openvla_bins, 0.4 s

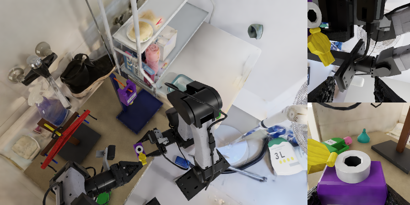R -47 186 785, -91 41 -3, -40 -86 33, 56. L -56 215 668, 83 -23 50, 36 -47 -81, 44. Camera 987, 0 -39 -92

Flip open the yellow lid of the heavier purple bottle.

128 88 143 123 135 150 44 128 128 128 128 128 128 117
